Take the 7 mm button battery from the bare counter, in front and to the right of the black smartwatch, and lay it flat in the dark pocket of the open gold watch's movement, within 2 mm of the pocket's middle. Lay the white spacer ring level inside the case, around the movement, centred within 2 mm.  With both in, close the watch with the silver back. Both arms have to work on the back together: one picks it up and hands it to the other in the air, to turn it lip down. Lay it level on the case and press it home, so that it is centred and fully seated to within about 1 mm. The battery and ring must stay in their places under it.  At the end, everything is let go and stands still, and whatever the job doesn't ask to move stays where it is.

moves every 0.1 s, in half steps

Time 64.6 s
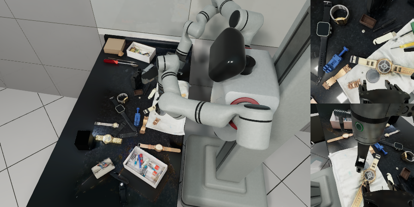C555 R514724426466585461415491553056e578639496 L512735402500600500577500564057e518653350

R503496513497470513500 Le486476498
R505496509498470512500 Le486474498
R502496510498472512500 L496498502
R504496508498470512500
R505496509497470510500
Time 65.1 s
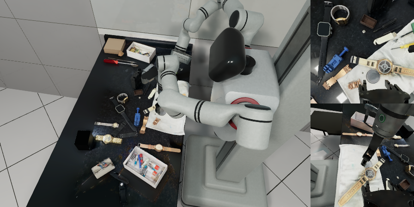C555 R515723429469581451406480526056e582634497 L511735403500600500577500564057e517650350

R505494507497470510500e515522497
R507496504495470509500 Le490478499
R507496501495468509500 Le490476499
R507496501497468510500
R506494500497468510500
